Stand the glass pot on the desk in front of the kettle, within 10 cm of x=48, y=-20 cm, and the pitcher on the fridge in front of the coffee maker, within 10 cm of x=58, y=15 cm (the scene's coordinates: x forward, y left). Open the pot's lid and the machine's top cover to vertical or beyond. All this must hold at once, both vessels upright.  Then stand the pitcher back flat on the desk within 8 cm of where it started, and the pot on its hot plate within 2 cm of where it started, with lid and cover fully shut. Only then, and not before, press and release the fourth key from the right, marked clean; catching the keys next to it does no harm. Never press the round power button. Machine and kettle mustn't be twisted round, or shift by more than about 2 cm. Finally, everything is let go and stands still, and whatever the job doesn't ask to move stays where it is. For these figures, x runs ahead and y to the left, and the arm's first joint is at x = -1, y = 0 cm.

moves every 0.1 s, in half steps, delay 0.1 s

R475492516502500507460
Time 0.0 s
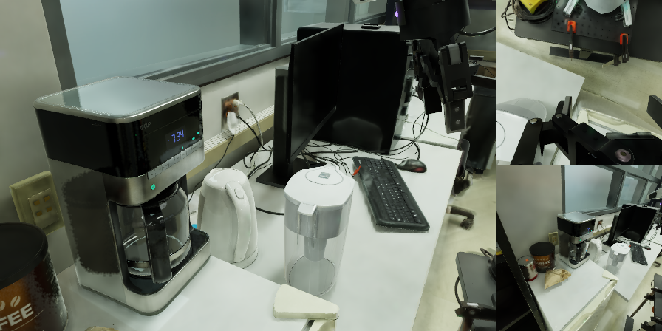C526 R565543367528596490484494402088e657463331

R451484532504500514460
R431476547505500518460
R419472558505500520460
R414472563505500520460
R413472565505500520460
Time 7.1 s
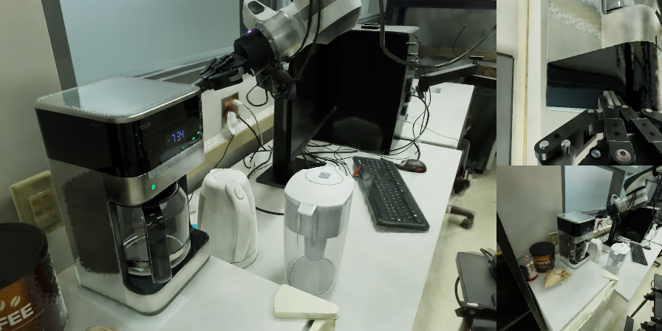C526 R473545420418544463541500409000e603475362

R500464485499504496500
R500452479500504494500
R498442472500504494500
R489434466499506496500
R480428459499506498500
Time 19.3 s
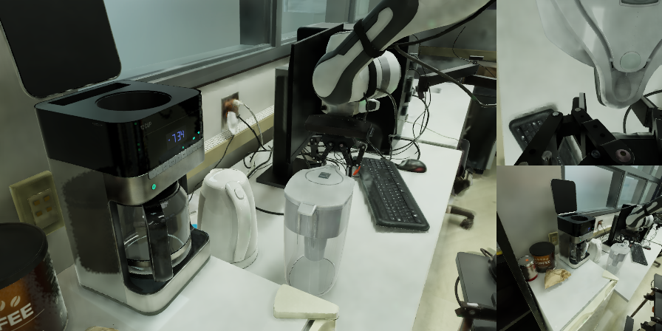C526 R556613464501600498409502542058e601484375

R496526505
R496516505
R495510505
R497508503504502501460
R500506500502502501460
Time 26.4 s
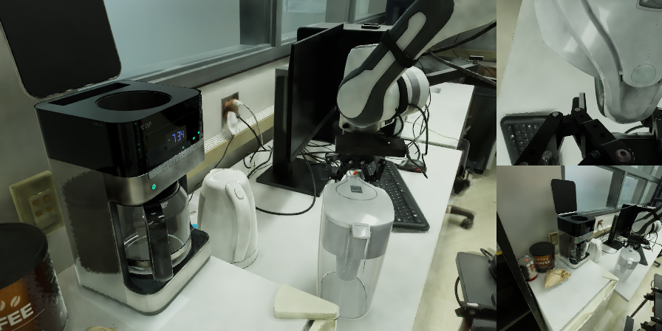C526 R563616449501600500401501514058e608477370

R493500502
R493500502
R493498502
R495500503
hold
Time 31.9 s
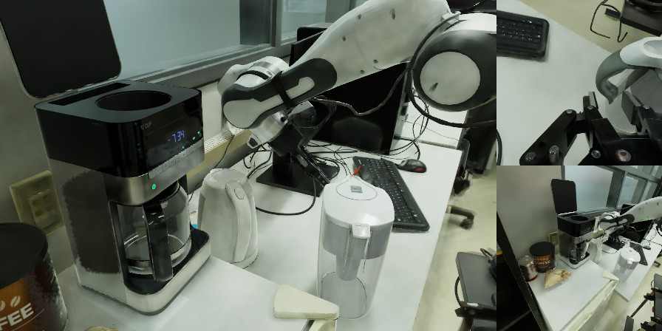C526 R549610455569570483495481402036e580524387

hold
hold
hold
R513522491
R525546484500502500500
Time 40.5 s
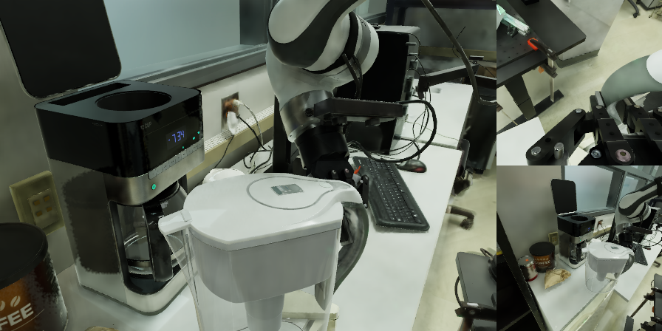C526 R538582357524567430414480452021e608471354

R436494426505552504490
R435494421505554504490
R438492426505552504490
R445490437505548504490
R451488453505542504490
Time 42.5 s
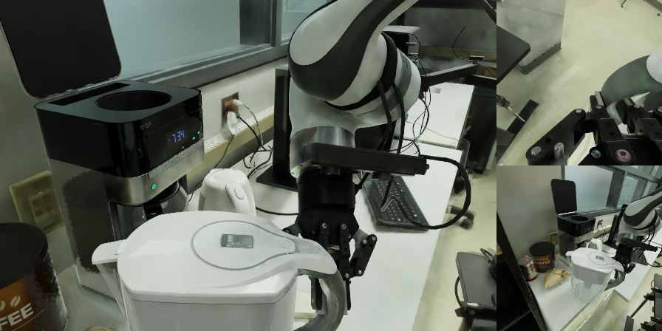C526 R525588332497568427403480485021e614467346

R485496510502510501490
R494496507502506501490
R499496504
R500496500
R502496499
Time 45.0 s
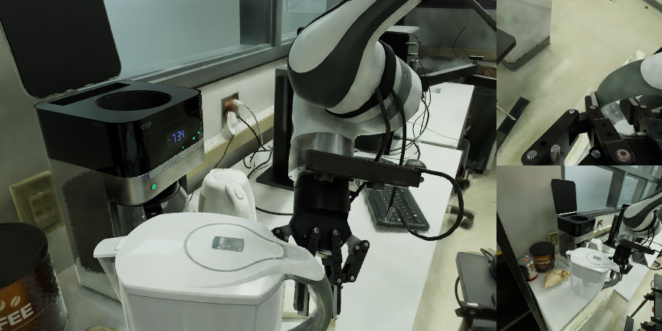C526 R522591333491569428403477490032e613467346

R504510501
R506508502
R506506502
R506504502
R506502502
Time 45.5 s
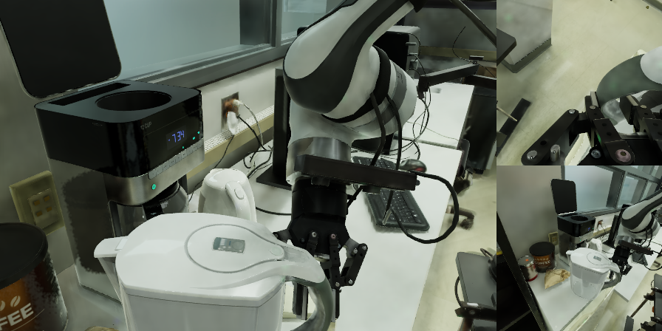C526 R521592333491569428403478491032e611468347

R508500502
R506498500
R506498500
R505498497
R505498497
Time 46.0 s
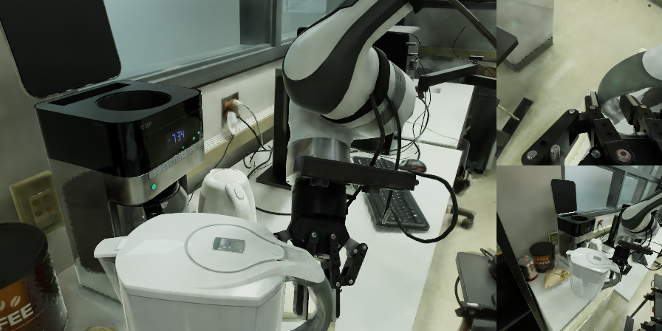C526 R522592334492569428403479490032e611468347

R503496497
R503496497
R503496497
R502498499
R504498499
R504498501
R504498499
R504498499
R502498499
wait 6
R499498516
R501494532
R498484551
R494472565
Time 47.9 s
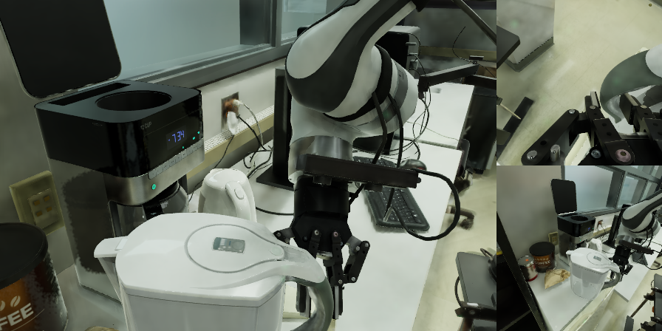C526 R523592336493570429403480490032e612468347

R489442570498502499500
R487416567499504498500
R494418565501516490500
R502428565502528484500
R510448561504538478500
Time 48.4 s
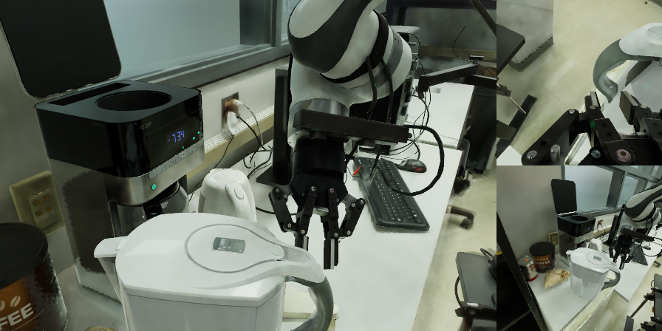C526 R523581348491570429402482495032e616467349

R514462560503542476500
R509476557498544477500
R503484555495546480500
R485496554489548488500
R466506553485548496500
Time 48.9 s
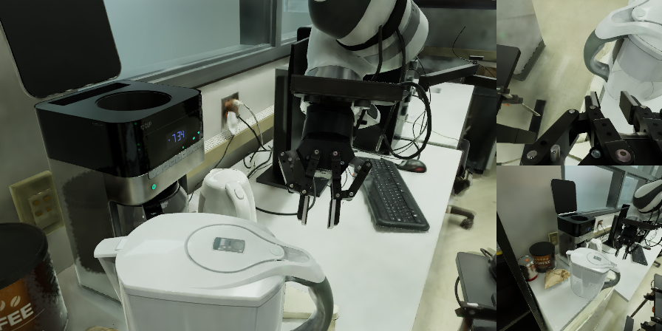C526 R524574359483572433402496521032e622465348

R446516551482550505500
R433528552479550509500
R427536552478550510500
R424544555478548512500
R421546557478548512500
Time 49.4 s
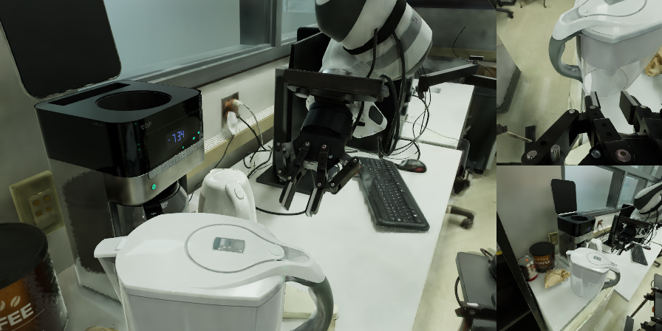C526 R517574367461562432413499550032e621466350

R423546559479546515500
R422546561481546515500
R424546564481546515500
R421546565482546513500
R419548564482546513500
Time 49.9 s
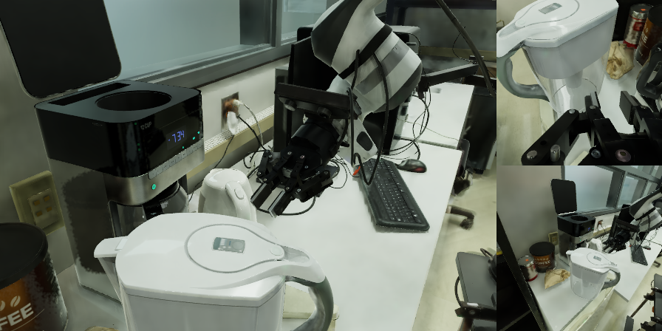C526 R505578374437547438431503573032e614469355

R410554547487542511500
R402558530491538508500
R402562516496532505500
R410558503501526502500
R423556499504520499500
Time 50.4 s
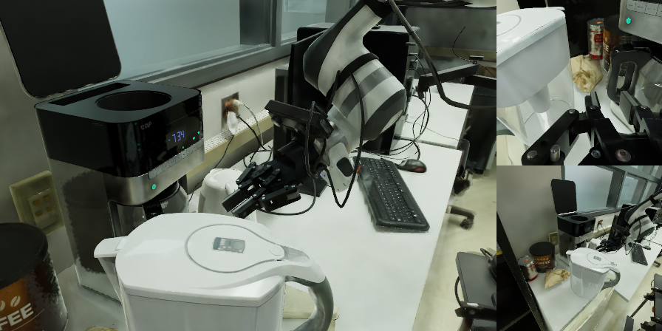C526 R492583379420536451450508587032e607473358

R436550498505516497500
R446544501507512498500
R455542506507510498500
R460540507507510498500
R464540509507510498500
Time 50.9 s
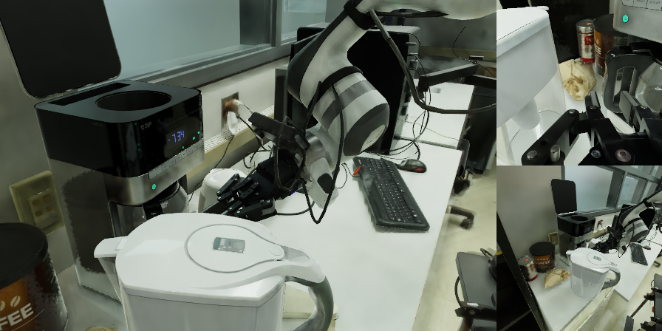C526 R483586376417536456457509590032e602475358

R465540507507510498500
R465540505507508498500
R468540503507508498500
R474538505507506498500
R479536509507506498500
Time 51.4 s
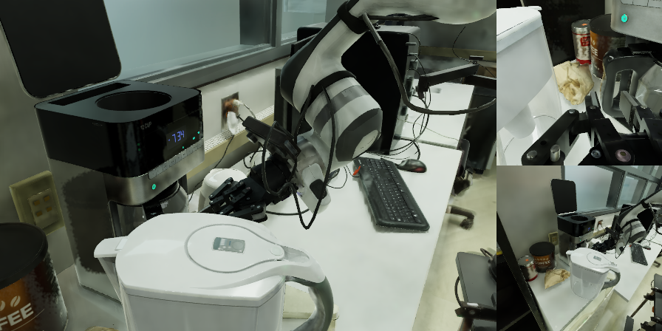C526 R480587375416535459459509591032e600476358

R482534512507504498500
R484534512507504498500
R484534512507504498500
R485534510507504498500
R485530508505504497500
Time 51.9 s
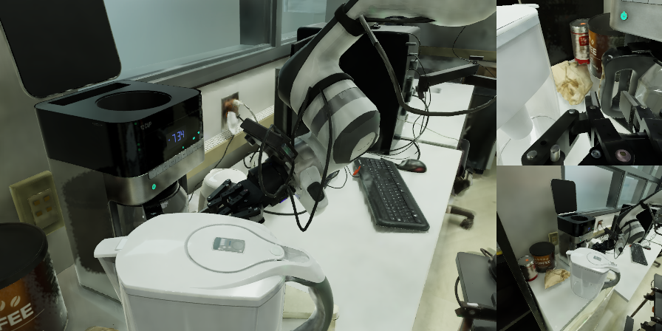C526 R479589375416536460460508591032e599477358

R490522506
R493510504
R499500504
R501494504
R503494503
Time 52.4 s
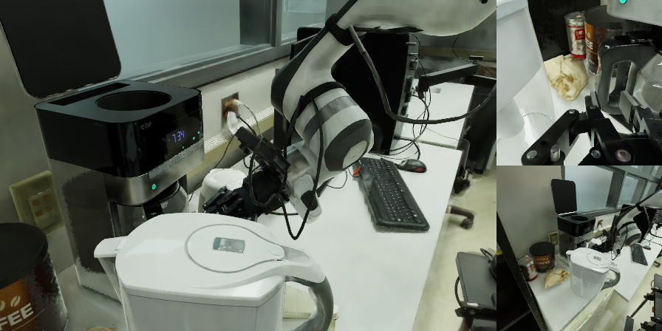C526 R477593376415537462461507592032e596479359

R504494499
R505496497
R505496495
R505496495
R505496497
R505496497
R505496497
R505496497
R505496497
R505496497
R502496499
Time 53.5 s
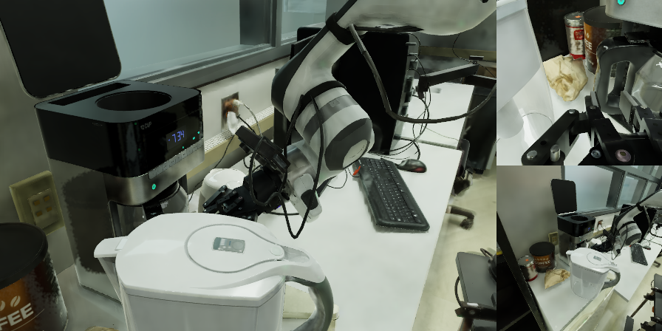C526 R477592376415537462462506592032e596479358

hold
hold
hold
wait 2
R476512491
R454522481
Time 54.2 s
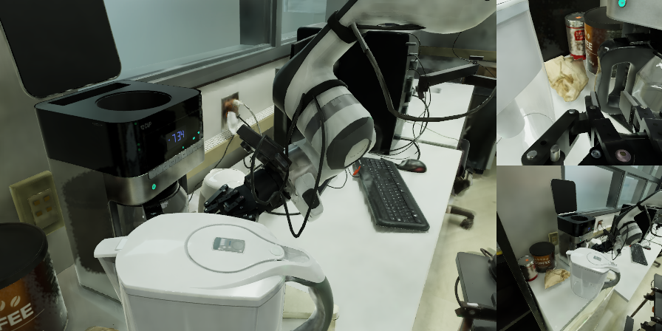C526 R477592376415537462462506592032e596479358

R433530473
R418540473
R423546478
R432546485
R442542492
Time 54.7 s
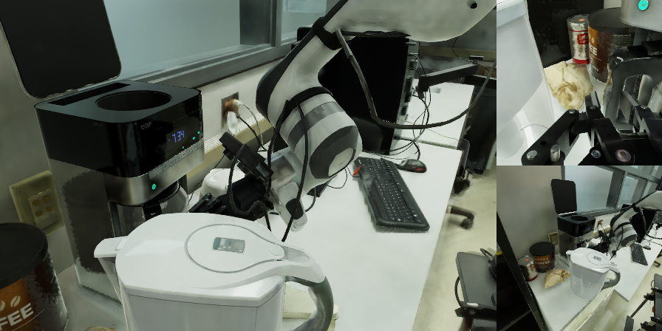C526 R469593370415537462461507592032e592481357

R448538493
R457530496
R466524501
R474522503
R480520505
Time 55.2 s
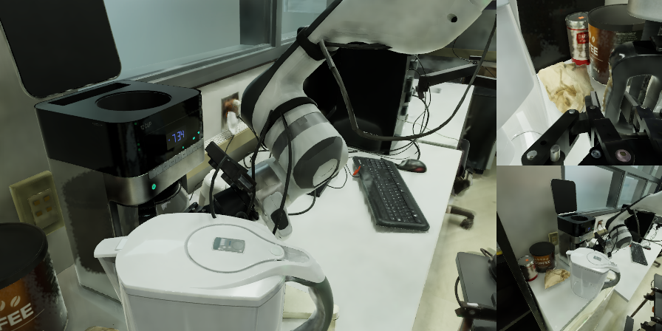C526 R464596368415537462461507592032e588485357

R482518505502502499468
R482518505502502499468
R484516504502502501471
R490514499500500500480
R494512500500500500480
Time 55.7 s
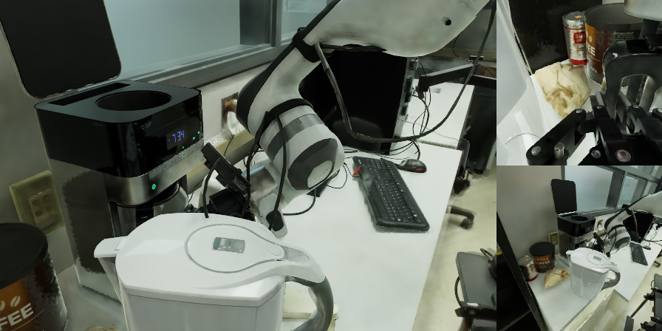C526 R462597369415537463462507592020e587486357

R499512502500500500480
R501512502
R503512503
R503512503
R503512503
R503510503
R503510503
R503506503
R503500505
R503494505
R502488507
R502488507
R502488507
R502488507
R502488507
R527488501501494498490
R549488495500488500490
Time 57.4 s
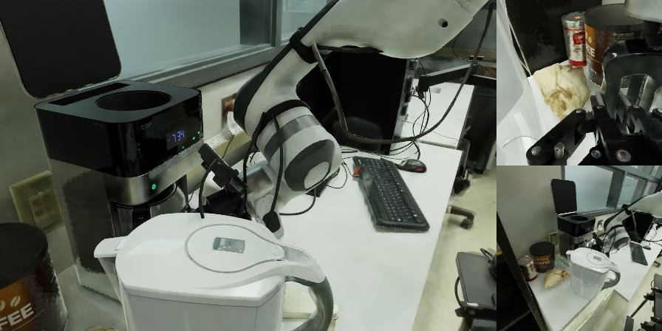C526 R461597369415537463462506592020e587486358

R572488489500482500490
R591488480498480499490
R611486475496476499490
R625486471496472501490
R629486470496472501490
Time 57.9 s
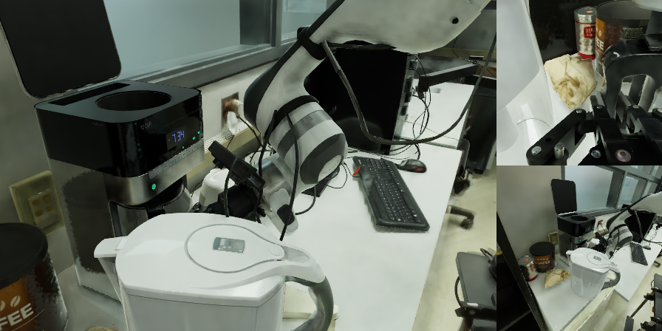C526 R469597369419539455453505588020e590484359

R625488471496474501490
R615490470496478501490
R589490471496484501490
R577488470496484501490
R569488470498484501490
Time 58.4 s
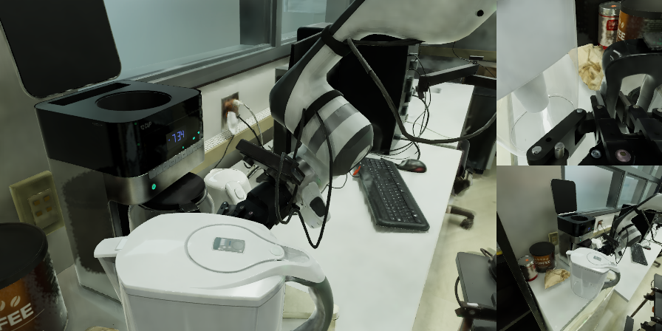C526 R484597368425538446443505582019e595481361

R566486471496486501490
R562486474496488501490
R559484475496488501490
R557484477496488501490
R555484476495490503490
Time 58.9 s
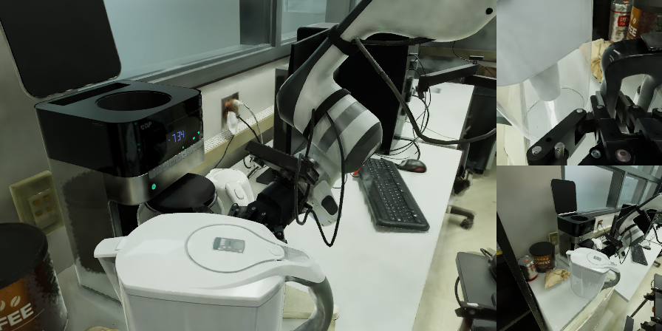C526 R489598367429540442439505579019e597480361

R553482476495490503490
R548482476495492503490
R544482477495492503490
R538480477493494502490
R535480479493494502490
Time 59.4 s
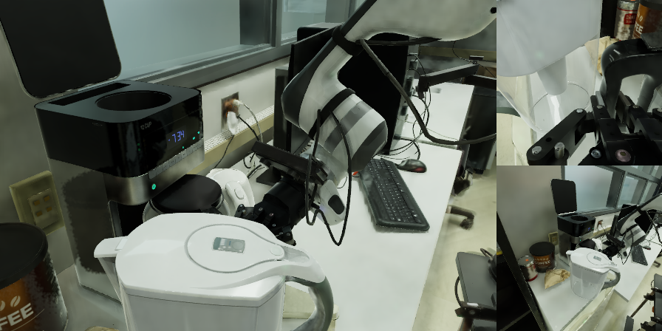C526 R492598367430540440437505577019e598479361

R533480478493494502490
R533480478493496502490
R526480482495496503490
R516482488
R506484493
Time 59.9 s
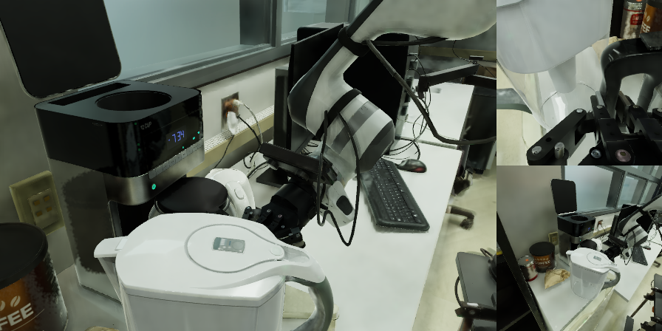C526 R496598365432538438435507576019e599478361

R498486499
R493490502
R491492504
R493496504
R493498504
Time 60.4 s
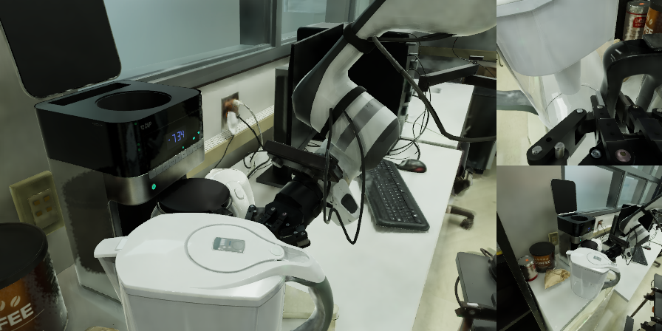C526 R497596364432538437435507576019e600477360

R493498504
R493498504
R493498502
R493498502
R496500501
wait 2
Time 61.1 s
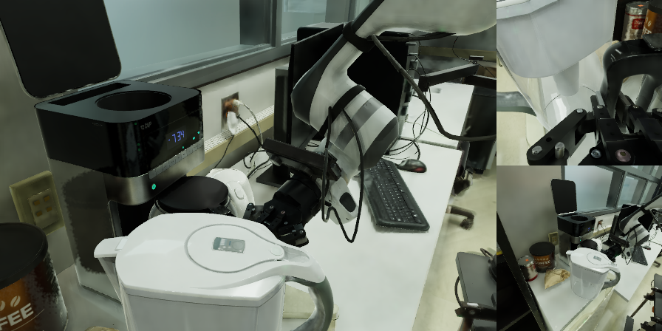C526 R497595364431537438435506576019e600477360

R484498504501504498490
R470496510501508498490
R454494514501512498490
R445496520501516496490
R434500521502522494490
R426506518500526494490
R420512517499528496490
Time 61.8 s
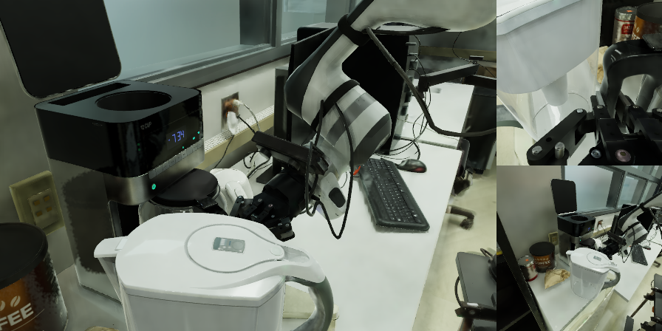C526 R490592366428538442439505579019e599477359

R420516517499528496490
R425518516499524496490
R431518518499522496490
R434518519497522495490
R436518519497520495490
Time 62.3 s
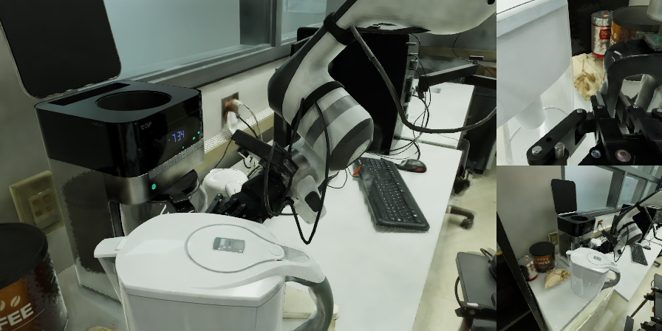C526 R478592368421538451449505586019e596479358

R451518517497516495490
R456518515499516496490
R460518516499516496490
R461518514499514496490
R468518512499512496490
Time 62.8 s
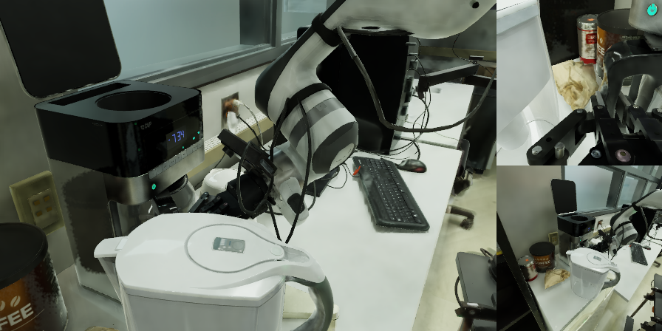C526 R471592370418537457455505589019e593481358

R472522511499512496490
R474526509499512496490
R477528508500510494490
R481532507500508494490
R486536506499508496490
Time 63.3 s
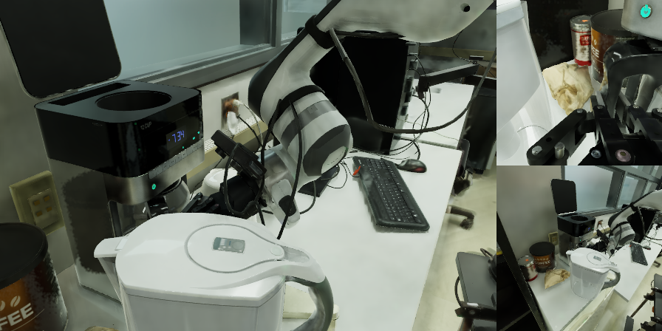C526 R468593370417537459458505590019e591482358

R490534507499508496490
R490530506499508496490
R492524506499506496490
R492520506501506496490
R492518506501506496490
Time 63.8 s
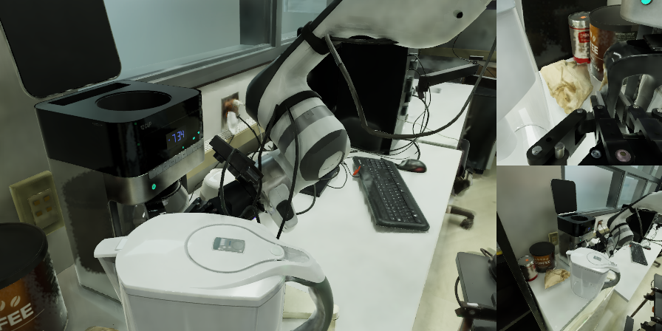C526 R467595371417538459458506591019e590484358

R492516506501506496515
R493516504501504498515
R495512503501504498515
R503518503499502496508
R510524501
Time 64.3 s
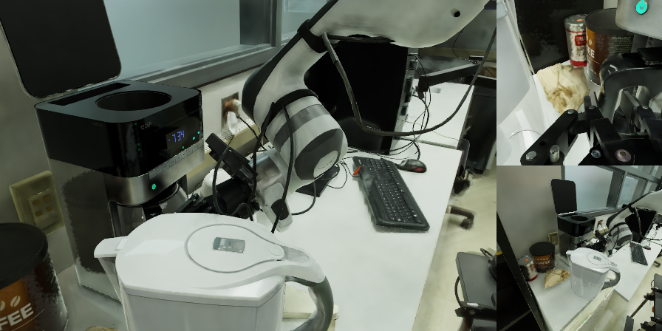C526 R465594371416537461460506592034e589484358

R510524501
R508518500
R506510500
R504502499
R502496499
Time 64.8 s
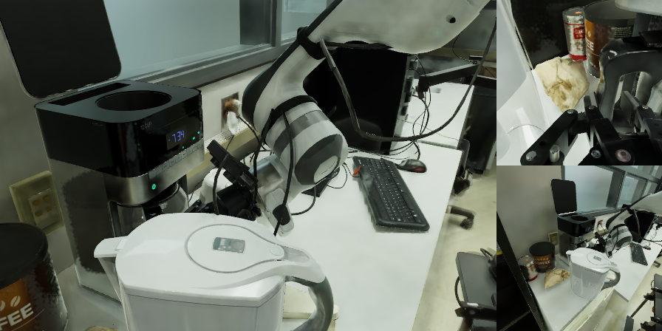C526 R466598372416539462461507592034e588485359

R501494496
R501494496
R502494499
R502496499
R502496501
R502496499
R502496499
R502496499
R502496499
R502496499
hold
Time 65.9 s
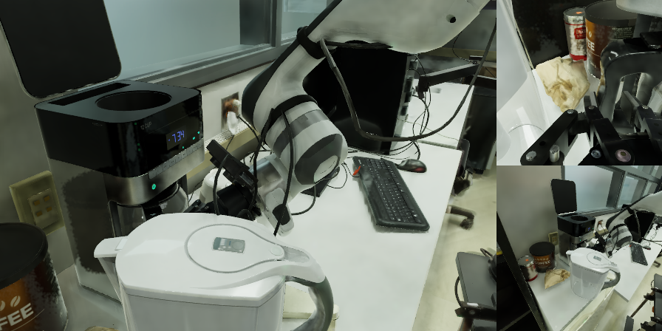C526 R466597371416539461461507592034e588485359

hold
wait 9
R493504496
R484506491501502502500
R477510487
R469514483501502504500
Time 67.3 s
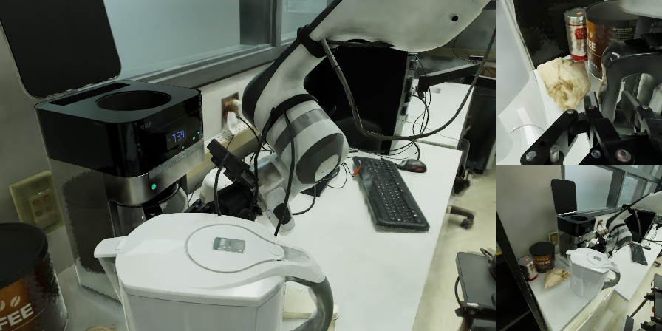C526 R466597371417539461460507592034e589485358

R470514487
R473516494
R477516502
R478516504
R480516505503502503466
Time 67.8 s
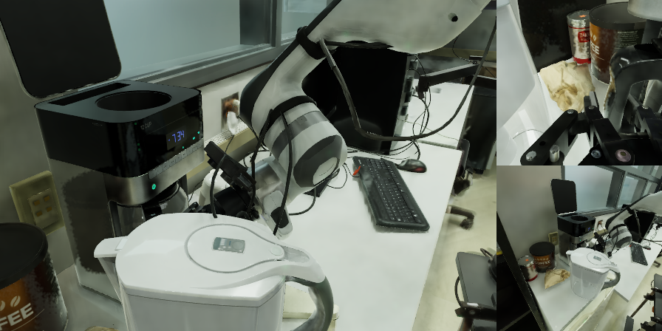C526 R464597368416538461461508592034e588485358

R484514504502502501466
R491508504502502501469
R496502501500502500478
R500502500500500500481
R502502501500500500481
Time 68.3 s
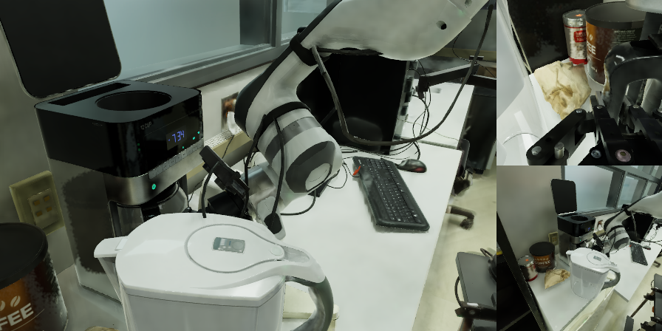C526 R462598369415537462462506592020e586487358

R502502501500500500481
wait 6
R502496501
R502490501
R502484501
R501478502
R501478502
R501478502
R501478502
R501478502
R524478496500494500490
R546478490500488500490
R569478484500482500490
R587476481498480501490
R604476478496476501490
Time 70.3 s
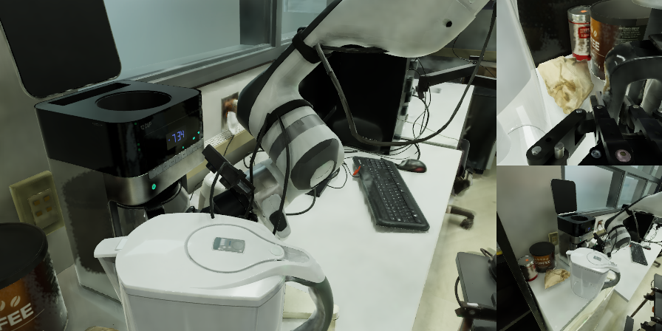C526 R466599369417539459458505591020e588486358

R615476475495472503490
R617478475493472502490
R611478475493474502490
R598480476493478502490
R573480477495484503490
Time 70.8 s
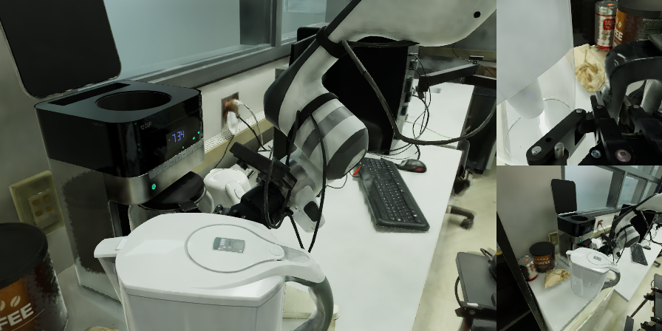C526 R481598367424539448445505584020e594481360

R563480476495486503490
R557480477495486503490
R554480478495486503490
R551478481495486503490
R547478482495488505490
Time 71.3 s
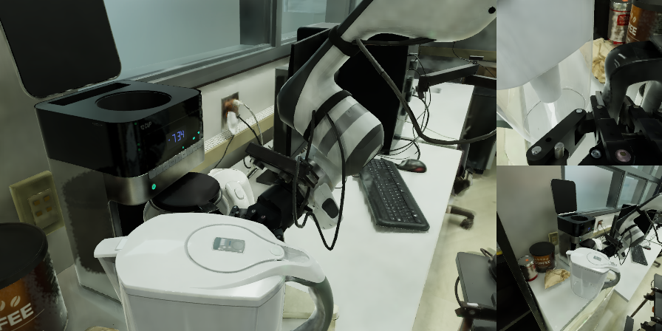C526 R489598366428540443440506580020e597479360

R544478483495490505490
R542478483495490505490
R542478483495490505490
R538478484495490505490
R532478484495492505490
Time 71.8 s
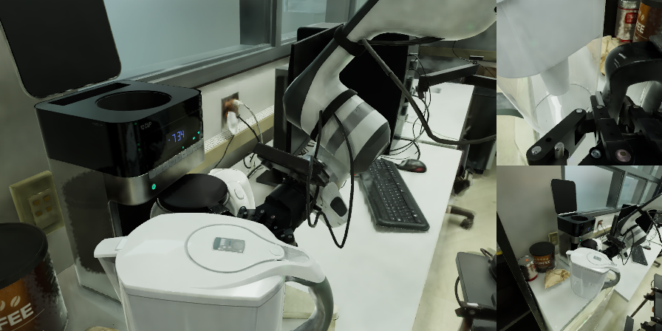C526 R493598365430540440437506578020e598478361

R527478487495494505490
R523476486495494505490
R523476486495494505490
R523476486495494505490
R518478488495496503490
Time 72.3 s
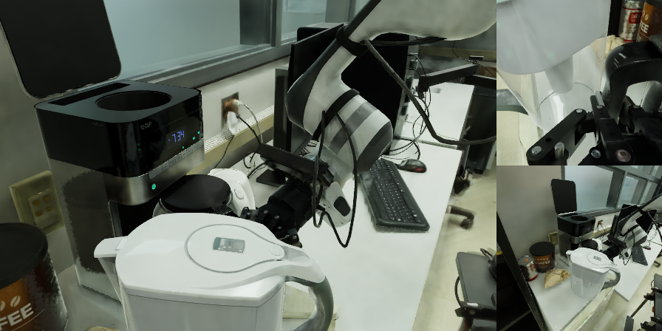C526 R495598365431539439436506576020e599478361

R510480494
R502482499
R496486501
R495492503
R495498503
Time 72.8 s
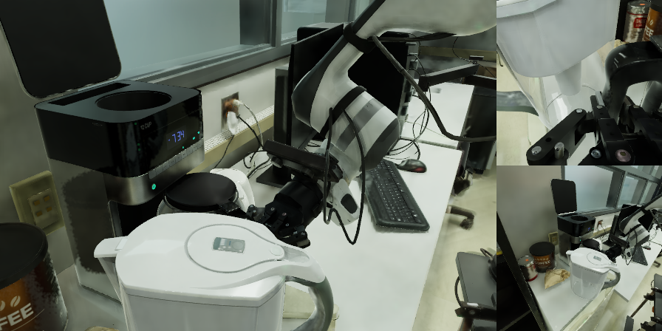C526 R497596363432538437435507575020e600477360

R496502501
R496502501
R520502518500498500490
R546502536502494499490
R567502550502492499490
R581502558501492498490
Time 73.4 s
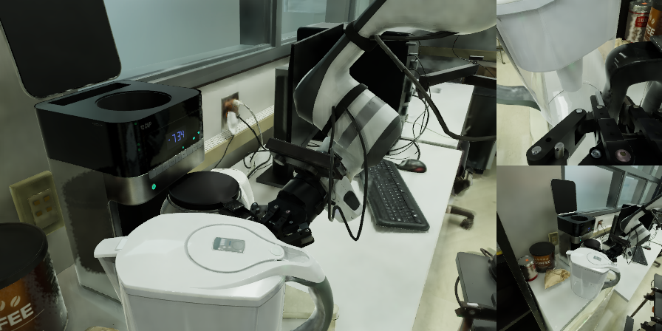C526 R500596366433538436433506574020e601476361

R586500556501494498490
R586500549502494499490
R585500543
R585500539
R585502537
